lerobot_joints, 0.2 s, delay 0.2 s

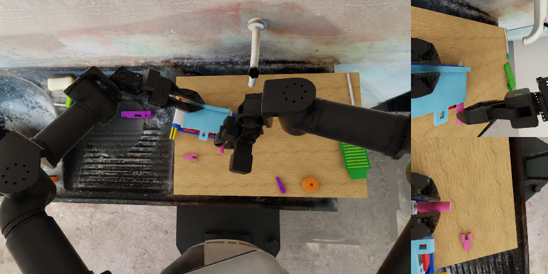R joints 82 -148 -67 -101 -9 -19 57, 349 10 90, -21 31 -93, 20 94 27, 17. L joints 94 134 68 -72 62 -16 -62, 476 80 116, -18 -85 -50, -98 21 -1, 9. Camera 281 -5 890, 12 9 -99, 1 -100 -9
{"right_j1.pos": 81.5, "right_j2.pos": -148.3, "right_j3.pos": -67.4, "right_j4.pos": -100.6, "right_j5.pos": -9.0, "right_j6.pos": -18.5, "right_j7.pos": 57.0, "right_grip.pos": 18, "left_j1.pos": 94.0, "left_j2.pos": 134.3, "left_j3.pos": 67.9, "left_j4.pos": -72.2, "left_j5.pos": 61.5, "left_j6.pos": -16.4, "left_j7.pos": -61.5, "left_grip.pos": 10}

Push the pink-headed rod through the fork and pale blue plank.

{"right_j1.pos": 81.6, "right_j2.pos": -148.7, "right_j3.pos": -67.5, "right_j4.pos": -99.2, "right_j5.pos": -9.1, "right_j6.pos": -19.6, "right_j7.pos": 57.2, "right_grip.pos": 0, "left_j1.pos": 94.0, "left_j2.pos": 134.3, "left_j3.pos": 67.9, "left_j4.pos": -72.2, "left_j5.pos": 61.5, "left_j6.pos": -16.4, "left_j7.pos": -61.5, "left_grip.pos": 0}
